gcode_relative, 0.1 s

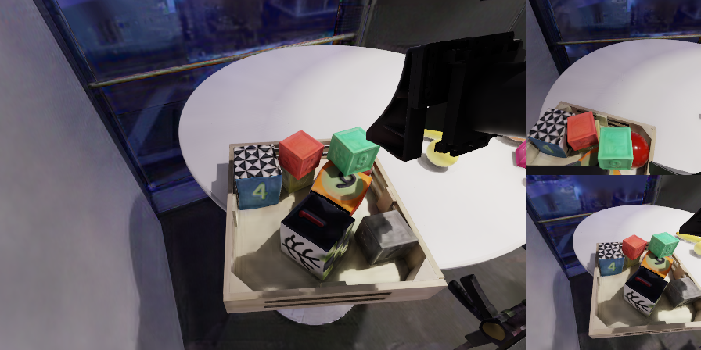R 447 271 187, 92 0 -40, -2 -100 -4, 74. Camera 279 527 380, 63 -26 -73, -40 -92 -2

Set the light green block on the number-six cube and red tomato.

G91 G1 X-0.3 Y0.1 Z-0.5
